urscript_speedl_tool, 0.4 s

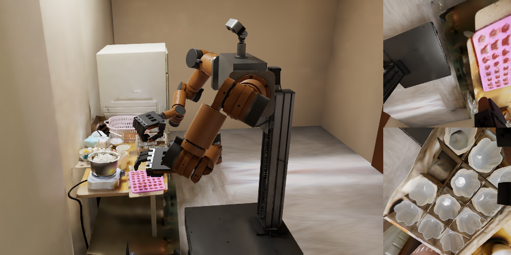R -276 810 1957, -6 100 -3, 100 6 7, 0, tips -96 -85 136, -84 -91 122, -45 -85 115, -37 -90 43, -19 -109 34. L -157 783 1585, 4 74 67, -85 37 -37, 128, tips -93 55 163, -162 188 132, -139 212 128, -37 91 42, -18 109 34. Base. Head 0 49. Camera 897, 0 34 94, 100 0 0

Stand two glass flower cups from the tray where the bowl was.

speedl(in_tool([0.012, 0.011, 0.035, 0.01, 0.10, 0.02]), a=5) # right
rq_move(201) # right
set_thumb([0.001, 0.019, 0.022]) # right
set_index([-0.021, -0.048, 0.062]) # right
set_middle([-0.056, -0.102, 0.075]) # right
set_ring([0.000, 0.000, 0.000]) # right
set_little([0.000, 0.000, 0.000]) # right
speedl(in_tool([0.000, 0.000, 0.000, 0.00, 0.00, 0.00]), a=5) # left
rq_move(40) # left
set_thumb([0.000, 0.000, 0.000]) # left
set_index([0.000, 0.000, 0.000]) # left
set_middle([0.000, 0.000, 0.000]) # left
set_ring([0.000, 0.000, 0.000]) # left
set_little([0.000, 0.000, 0.000]) # left
set_base([0.000, 0.000, 0.000])
set_head([0.00, 0.00])
